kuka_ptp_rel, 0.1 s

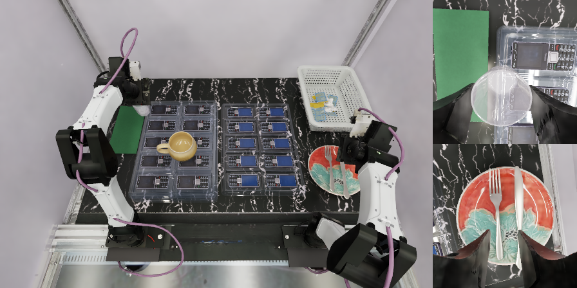R joints -27 61 47 -34 -5 -17, 252 -427 151, 64 -22 -74, -19 -97 12, 32. L joints 3 110 97 -38 0 1, 485 330 164, 63 3 -78, 4 -100 0, 63. Camera -122 9 856, 51 2 -86, 1 -100 -2

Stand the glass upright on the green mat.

R: GRIP(33.1)
L: PTP_REL {A1 1.45, A2 2.30, A3 3.41, A4 -1.37, A5 0.71, A6 1.00}
L: GRIP(46.5)
